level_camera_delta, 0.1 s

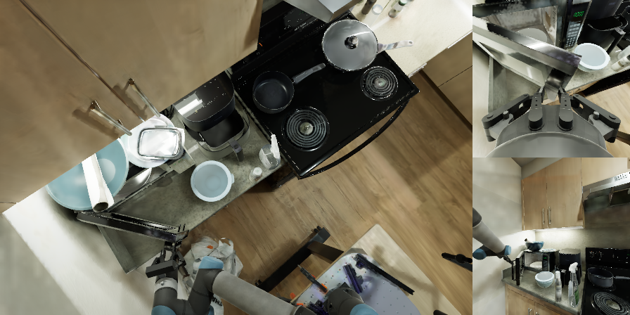R -256 1142 -147, -16 79 59, 97 0 26, 30. Camera 1371, 0 98 19, 100 0 0

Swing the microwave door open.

R493499483500501500471
